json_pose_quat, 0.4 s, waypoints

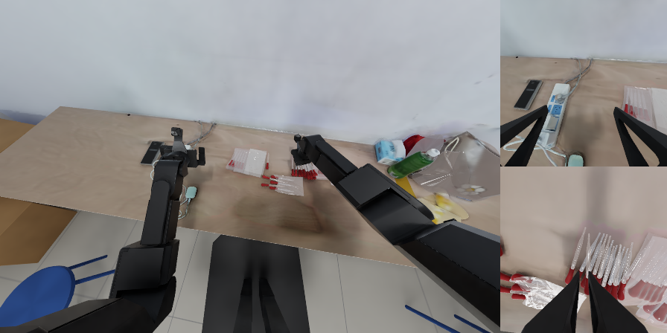R 579 -207 43, 4 1 -100, 19 -98 0, 13. L 552 274 197, 84 9 -54, 3 -99 -13, 99. Base. Camera 219 25 643, 50 1 -87, 1 -100 -1
{"right": {"position": [0.579, -0.207, 0.043], "rotation": [0.002, -0.995, -0.094, -0.018], "gripper": 0.013}, "left": {"position": [0.552, 0.274, 0.197], "rotation": [0.064, -0.877, 0.018, -0.476], "gripper": 0.099}, "base": [0.000, 0.000, 0.000]}

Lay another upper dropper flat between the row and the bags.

{"right": {"position": [0.577, -0.210, 0.042], "rotation": [-0.003, -0.995, -0.098, -0.017], "gripper": 0.012}, "left": {"rotation": [0.064, -0.877, 0.017, -0.477]}, "base": [0.000, 0.000, 0.001]}
